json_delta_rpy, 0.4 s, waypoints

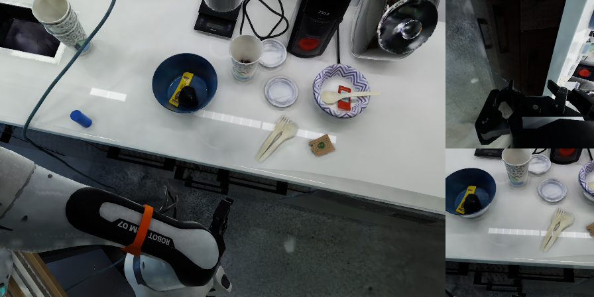R 589 -327 -33, 65 22 -73, 61 42 67, 84. Camera 575 -324 732, 16 18 -97, 74 -67 0

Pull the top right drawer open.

{"arm": {"position": {"x": 12.8, "y": -12.9, "z": -1.2}, "rotation": {"roll": -2.4, "pitch": -2.0, "yaw": 0.5}}}
